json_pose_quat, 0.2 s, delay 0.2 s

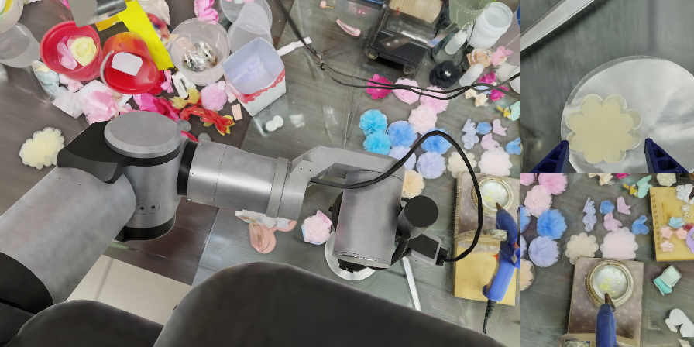R 343 -321 233, 56 14 -82, 27 -96 2, 103. L 256 -114 26, -1 -20 -98, -100 5 0, 46. Camera 141 21 869, 20 7 -98, 32 -95 0
{"right": {"position": [0.343, -0.321, 0.233], "rotation": [0.029, -0.944, -0.135, -0.299], "gripper": 0.103}, "left": {"position": [0.256, -0.114, 0.026], "rotation": [0.071, 0.685, -0.722, 0.068], "gripper": 0.046}}

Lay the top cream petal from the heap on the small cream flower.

{"left": {"position": [0.258, -0.098, 0.080], "rotation": [0.070, 0.685, -0.722, 0.069], "gripper": 0.047}}
